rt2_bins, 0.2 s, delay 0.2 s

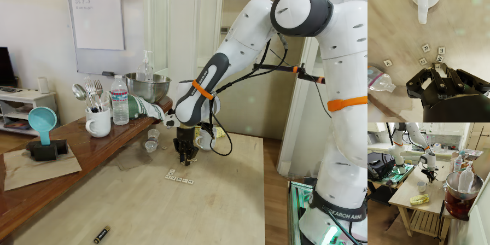R 513 -126 12, -1 -1 -100, -90 44 1, 31. Camera 209 639 517, 36 -86 -37, -92 -40 4

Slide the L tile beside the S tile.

0 128 128 128 128 128 128 227
